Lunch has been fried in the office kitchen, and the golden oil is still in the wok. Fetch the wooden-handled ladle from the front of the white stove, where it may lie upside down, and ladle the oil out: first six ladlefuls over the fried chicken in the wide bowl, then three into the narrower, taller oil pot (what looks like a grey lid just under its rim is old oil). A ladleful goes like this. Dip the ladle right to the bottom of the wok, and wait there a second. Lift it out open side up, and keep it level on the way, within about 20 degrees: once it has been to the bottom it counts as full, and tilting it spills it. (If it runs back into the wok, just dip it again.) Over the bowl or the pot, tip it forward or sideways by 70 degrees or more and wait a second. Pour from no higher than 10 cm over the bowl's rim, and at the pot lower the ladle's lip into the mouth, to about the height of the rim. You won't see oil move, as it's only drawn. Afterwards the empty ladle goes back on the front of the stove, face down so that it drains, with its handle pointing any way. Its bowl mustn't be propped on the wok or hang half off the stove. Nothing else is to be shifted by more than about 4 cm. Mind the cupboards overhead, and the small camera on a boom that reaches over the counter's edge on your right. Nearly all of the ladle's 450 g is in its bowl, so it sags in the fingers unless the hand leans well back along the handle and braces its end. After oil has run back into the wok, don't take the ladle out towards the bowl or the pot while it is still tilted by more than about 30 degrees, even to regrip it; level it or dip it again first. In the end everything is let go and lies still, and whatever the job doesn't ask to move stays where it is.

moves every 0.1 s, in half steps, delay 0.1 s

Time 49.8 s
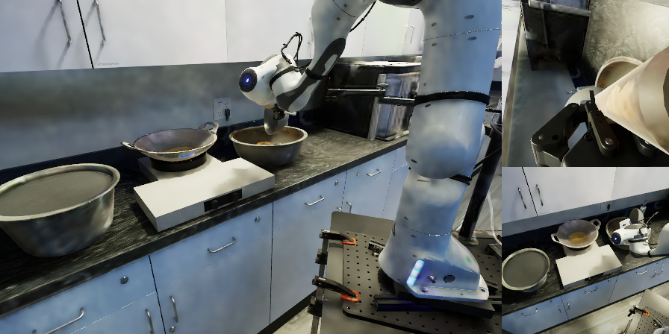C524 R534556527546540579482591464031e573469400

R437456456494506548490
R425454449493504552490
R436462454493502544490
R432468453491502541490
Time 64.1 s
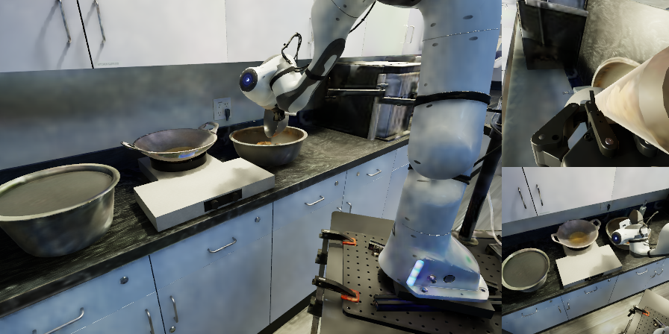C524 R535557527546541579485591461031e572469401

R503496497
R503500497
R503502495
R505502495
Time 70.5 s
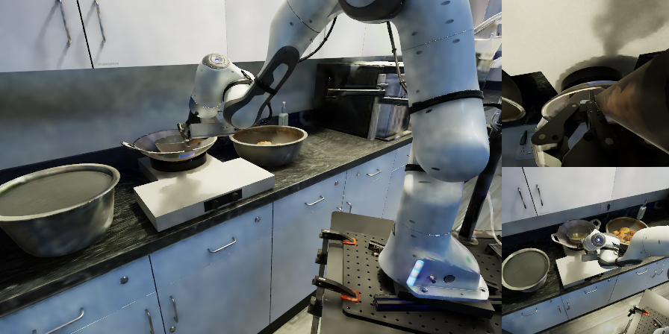C524 R444578479466579550412492454031e555476401

R495500503
hold
hold
hold
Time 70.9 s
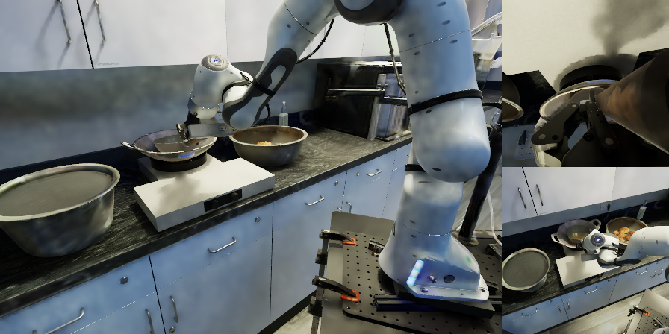C524 R443579480466579550412491454031e554477401

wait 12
R503494497
R503488497
R503482497
R503478497
R503474497
R504472499
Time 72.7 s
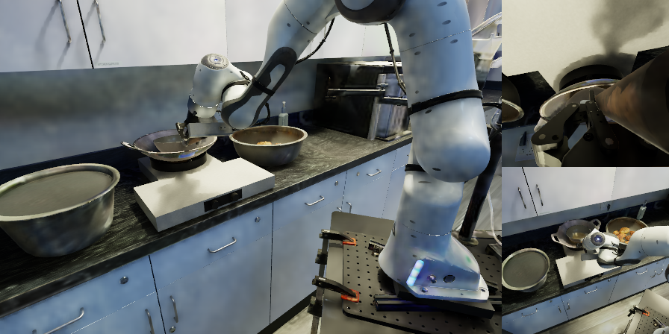C524 R442578479465579550412490455031e555477401

R506472500
R508474500
R510476501
R510478501
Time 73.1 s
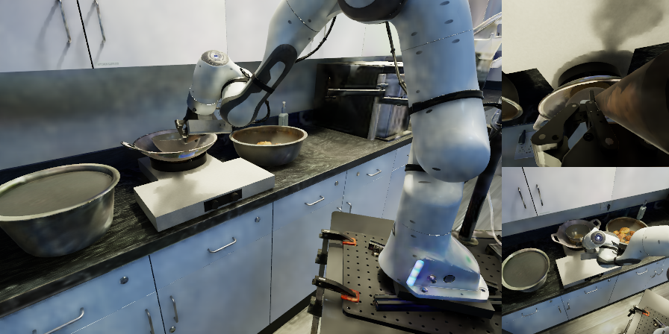C524 R442575479464579550412489454031e556476400

R512466501502498494490
R512452501502498494490
R517422505
R523396508503502495490
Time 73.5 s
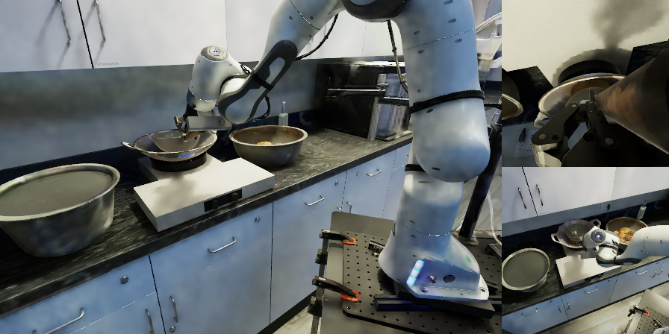C524 R442571479464579549412489454031e558474399

R545374518505504497490
R563360527505506497490
R580382536505508497490
R594410537505510495490
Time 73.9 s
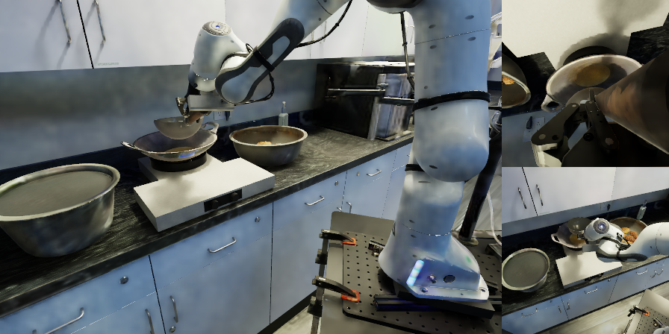C524 R447553483466578552410489457031e565470396

R598438534503510495490
R579468521501508496490
R581482523501508496490
R585488529503508497490
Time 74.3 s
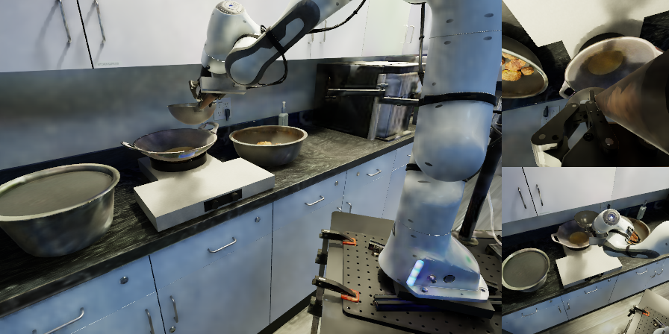C524 R457546487468578554408489462031e572467393

R596488536503510497490
R581486530505508497490
R583490532505508497490
R584494533507508498490
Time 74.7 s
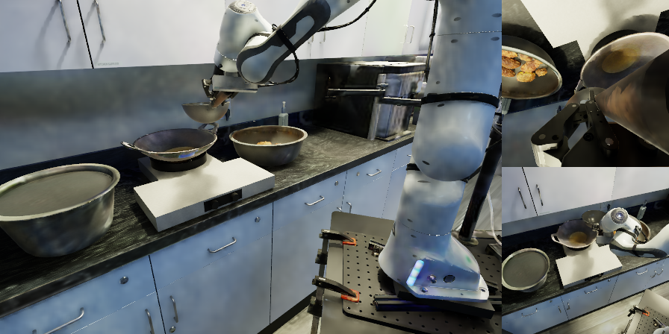C524 R468546492472578555406490467031e576466392

R593500539509508498490
R576498533508506500490
R576502535508508502490
R576508535508508502490
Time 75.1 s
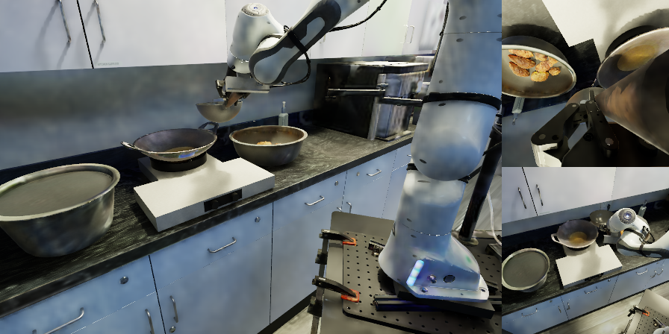C524 R479547497476578557404491472031e580465391

R583512538508510502490
R568508531508508502490
R570512533508508502490
R570516533508508502490
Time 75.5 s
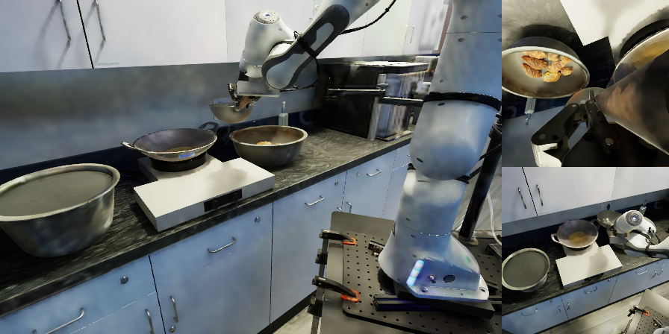C524 R489551503479578560403491477031e583465391

R577520537508508500490
R564514531508506500490
R566518532506506500490
R566522534507506498490
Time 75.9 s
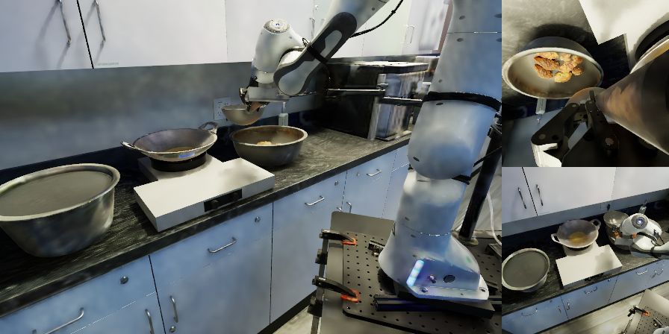C524 R499555508482577562402492482031e584465391

R572528540507506496490
R557522534507504496490
R561526537509502490490
R562528539508500484490
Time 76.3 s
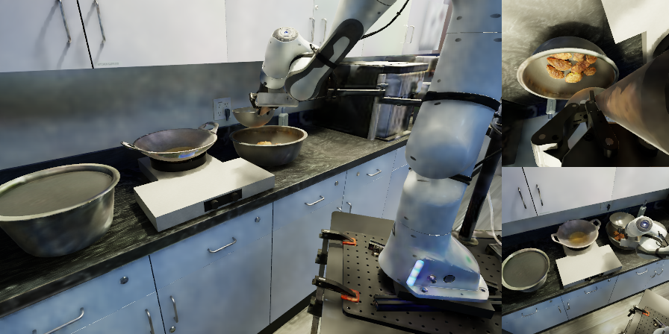C524 R510560512487576564401496485031e585465393

R569534545510500478490
R573530544509498467490
R573524544509494457490
R562510539509492449490
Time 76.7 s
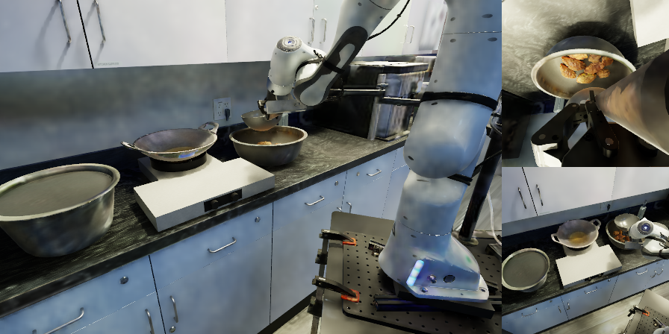C524 R521566516497576565402509485031e584465395

R550496538509488444490
R540484537509484442490
R530478535510482440490
R523476531508482440490
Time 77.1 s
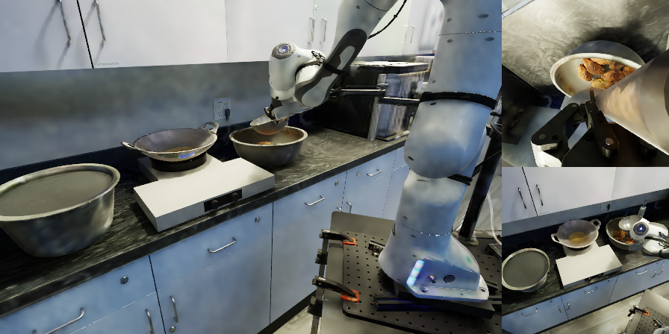C524 R529568519512574566408533479031e583466396

R521474530508482440490
R519472530508482440490
R517468531508482438490
R515466531508482438490
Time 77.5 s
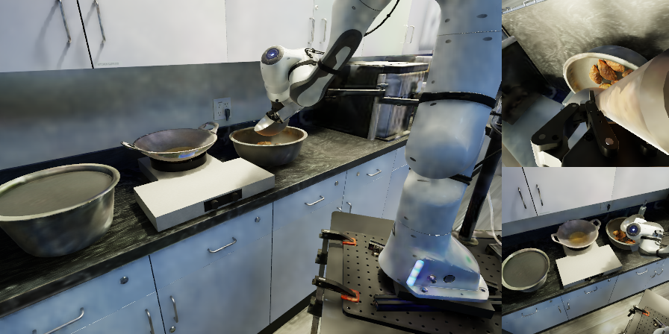C524 R532567520525569568422556472031e580466397

R512464532508482440490
R510462532508480440490
R510460534508480440490
R508458533508480440490
